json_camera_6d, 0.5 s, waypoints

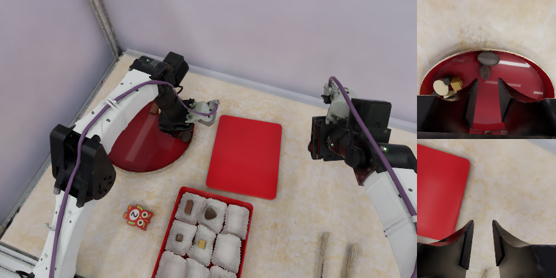R 280 16 683, -5 -22 97, 100 -7 3, 32. L -92 -29 801, 33 51 79, -19 86 -47, 34. Camera 750, 0 -46 -89
{"right": {"position": [0.280, 0.016, 0.683], "rotation": [-0.062, -0.973, -0.224, 0.997, -0.071, 0.033], "gripper": 0.032}, "left": {"position": [-0.092, -0.029, 0.801], "rotation": [0.923, -0.005, -0.385, -0.192, 0.862, -0.470], "gripper": 0.034}}

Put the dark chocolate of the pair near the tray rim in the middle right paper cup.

{"right": {"position": [0.279, 0.016, 0.682], "rotation": [-0.063, -0.972, -0.224, 0.997, -0.073, 0.034], "gripper": 0.032}, "left": {"position": [-0.090, -0.017, 0.825], "rotation": [0.925, -0.005, -0.380, -0.184, 0.869, -0.459], "gripper": 0.034}}
